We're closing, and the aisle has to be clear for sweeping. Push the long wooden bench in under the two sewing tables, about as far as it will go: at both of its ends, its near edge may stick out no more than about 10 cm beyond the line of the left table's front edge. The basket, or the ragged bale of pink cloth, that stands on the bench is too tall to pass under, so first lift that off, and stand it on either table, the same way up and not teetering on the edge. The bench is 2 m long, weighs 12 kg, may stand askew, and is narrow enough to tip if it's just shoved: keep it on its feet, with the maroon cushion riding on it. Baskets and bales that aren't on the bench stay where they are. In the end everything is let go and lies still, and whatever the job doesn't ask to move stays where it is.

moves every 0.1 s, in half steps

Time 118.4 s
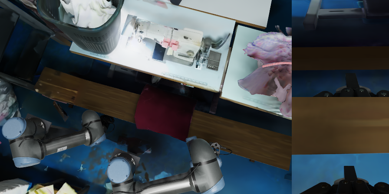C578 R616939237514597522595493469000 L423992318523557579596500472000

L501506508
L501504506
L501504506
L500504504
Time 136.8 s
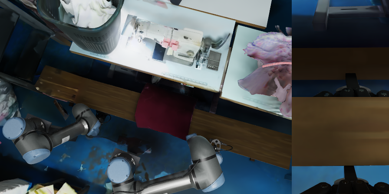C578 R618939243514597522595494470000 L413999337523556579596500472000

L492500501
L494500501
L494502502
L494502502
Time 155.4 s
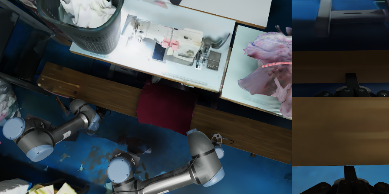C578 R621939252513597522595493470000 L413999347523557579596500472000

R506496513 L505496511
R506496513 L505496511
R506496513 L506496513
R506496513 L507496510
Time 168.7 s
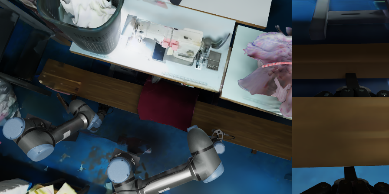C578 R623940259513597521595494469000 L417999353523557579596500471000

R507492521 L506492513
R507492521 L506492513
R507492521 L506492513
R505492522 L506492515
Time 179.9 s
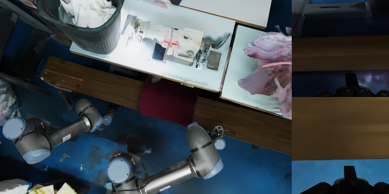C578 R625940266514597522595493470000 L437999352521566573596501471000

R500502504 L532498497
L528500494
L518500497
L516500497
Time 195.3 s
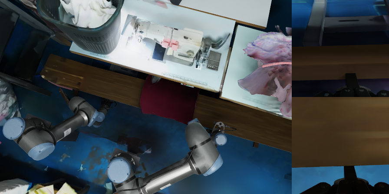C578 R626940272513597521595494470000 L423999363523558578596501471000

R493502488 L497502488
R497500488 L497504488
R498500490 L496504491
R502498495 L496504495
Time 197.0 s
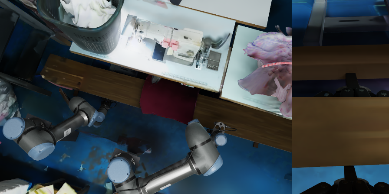C578 R627939272514596522595493469000 L423999364523558578596501471000

R505494526 L507496517
R506494530 L509494520
R507496532 L508494525
R506498534 L510492528
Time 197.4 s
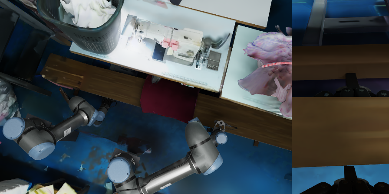C578 R629939275515596522595493469000 L424999366523559578596501471000

R507498536 L512492534
R507498541 L513490536
R500500500500500500500 L500500500
R500500500 L500500500500500500500
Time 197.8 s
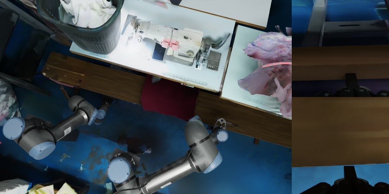C578 R630939278515596522595493469000 L424999368523558578596501471000

R495500483 L491504480
R498500486 L495502493
R499500492 L503498503
L503498503
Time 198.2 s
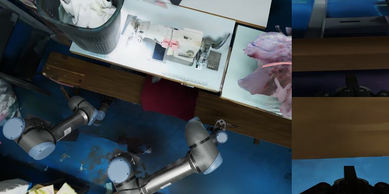C578 R629939276515596522595493469000 L423999366523559578596501471000

hold
hold
hold
R496504506 L505500507501500497500
R491510515501498502500 L509498516503498497500
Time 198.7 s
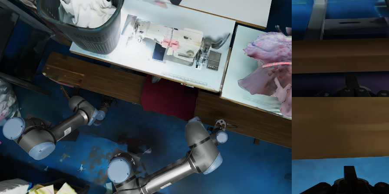C578 R629939276515596522595492469000 L424999368523558578596501471000

R493508518 L507500517
R493508520 L500504509
R497502514 L499504503
R499500513 L500502504
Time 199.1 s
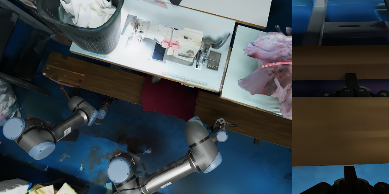C578 R629939278514596523595493470000 L425999369523558578596500472000

R498498512 L501496506
R500496515 L504492509
R500500500 L500500500
L500500500
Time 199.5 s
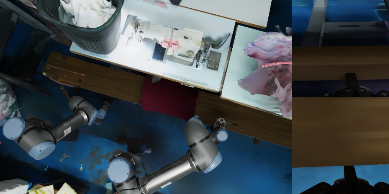C578 R629939279514597522595494469000 L425999370523558578596500472000

L493508490
L493506490
L495506493
L498502494
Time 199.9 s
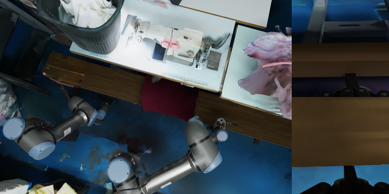C578 R629939279514596523595493470000 L425999369523557579596500472000

L498502496
L496504495
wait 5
R497500499 L501498502
R497502499 L502496506
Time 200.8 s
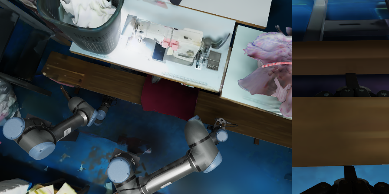C578 R629939279514596523595493470000 L424999368523558578596500472000

R498502501 L501496508
R502500504 L505496511
R502498506 L504496509
R501498506 L506496508
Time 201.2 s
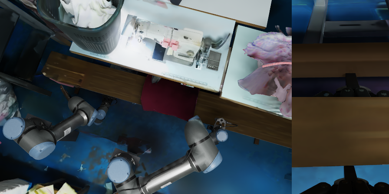C578 R629939279514596523595494470000 L424999369523558578596500472000

R501496508 L505496507
R502494510 L506494508
R503494512 L508492509
R504492514 L508492509
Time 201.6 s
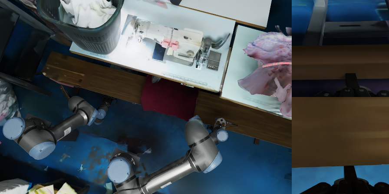C578 R629940279513597522595494469000 L425999370523558578596500472000

R505492517 L507492510
R505490522 L508492514
R507490527 L511490519
R506490530 L510490524
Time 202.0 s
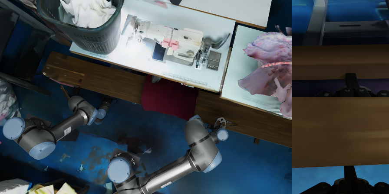C578 R630939280513597522595494469000 L425999371523558578596500472000

R509492535 L513490529
R500500500500500500500 L500500500500500500500
R500500500 L500500500
R490500482 L505498502
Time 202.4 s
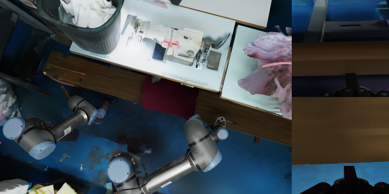C578 R629940281513597522595494469000 L425999371522558578596500472000

R499498487
R499498492 L499500494
R503496501
hold
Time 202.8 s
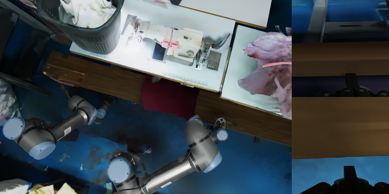C578 R629940279513597522595494469000 L425999371522558578596500472000

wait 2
R503498507 L503500501
R505500515501498497500 L504500505502500499500
R505502517 L505500507
R500504515 L502502506
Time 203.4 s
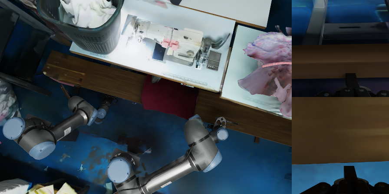C578 R630939281514596523595493470000 L425999371523558579596500472000

R500504509 L500502504
R497502508 L500500504
R498500510 L502498506
R498500510 L502496506
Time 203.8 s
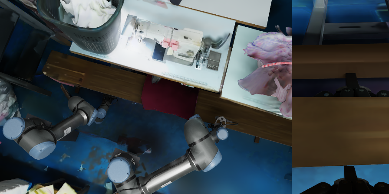C578 R630939281514596522595493470000 L425999372523558578596500472000

R500498511 L506494508
R501496513 L506494508
R502494514 L505494511
R503494518 L506492513
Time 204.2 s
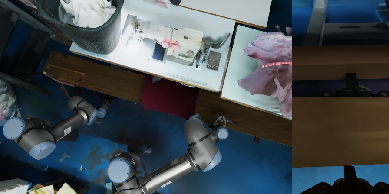C578 R630939282514597522595493469000 L426999372523558578596501472000

R503494523 L507492517
R505494526 L509492520
R506494530 L510490524
R506496530 L509490526
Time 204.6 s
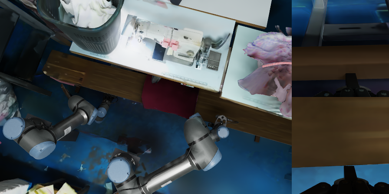C578 R631939283514597522595493469000 L426999373522558578596501472000

R500500500500500500500 L500500500
R500500500 L500500500
L495500483
L498500490
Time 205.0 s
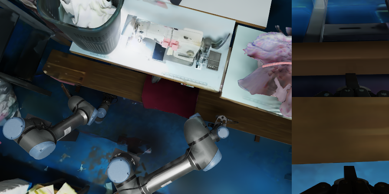C578 R631939283514597522595493469000 L426999372523558579596500472000

L497502493
hold
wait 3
R496506502 L503502507
R493512505502498499500 L505502515498500501500
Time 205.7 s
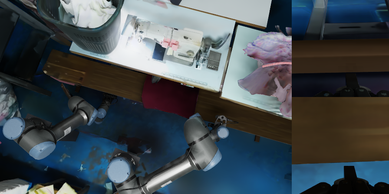C578 R631939283514597522595493469000 L426999372523558578596500472000

R494510507 L505502515
R498504510 L502500510
R500498511 L504496509
R500498511 L504496509
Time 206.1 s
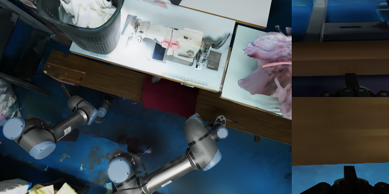C578 R630940284514596523595493470000 L426999373522559578596501472000

R500498511 L505494511
R502496510 L507492510
R503494512 L507492510
R503494512 L506492508
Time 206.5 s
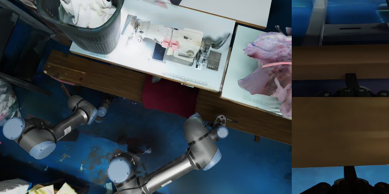C578 R630940284514597522595493470000 L426999374522559578596501472000

R504492514 L507494510
R505492517 L507492512
R505492522 L507492517
R506492524 L508492518
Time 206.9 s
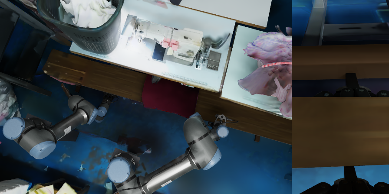C578 R631940285514597522595493470000 L426999375522559578596501472000

R508492529 L508490525
R500500500500500500500 L500500500
R500500500 L500500500500500500500
R494500487 L494504487
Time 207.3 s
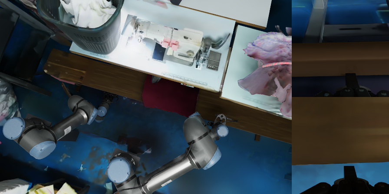C578 R630940285514597522595493470000 L426999374522559578596501472000

R502496490 L498502496
R500498491 L503496503
R504496498 L503496503
R504496500
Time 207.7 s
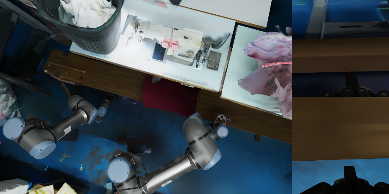C578 R630940284514597522595493470000 L426999374522559577596501472000

R504496500 L503496503
R504496500
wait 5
R499500503 L495498504502500499500
R499500503502498499500 L488498507503500497500
R500500504 L482498510
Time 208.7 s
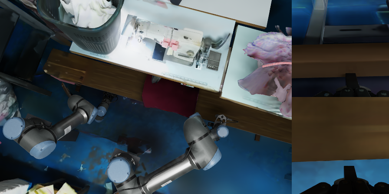C578 R631940284514597522595493470000 L426999375523558578596500472000

R501500506 L479502507
R497502503 L481500506
R498504505 L482498508
R496504506 L488498507
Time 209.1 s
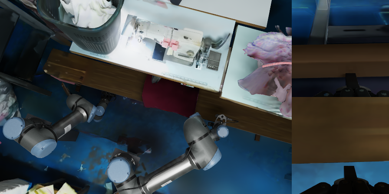C578 R631939285514596523595493470000 L423999376523558578596500472000

R499504507 L494500507
R494504507 L500500504
R495504509 L501502506
R495502509 L498502505
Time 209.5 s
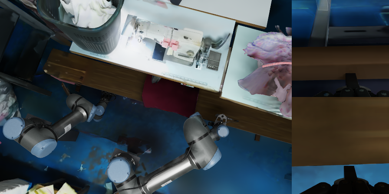C578 R631939286514596523595493470000 L422999377523558578596500472000

R497502508 L500500504
R497502508 L498498505
R498500510 L500496504
R498500510 L501496506
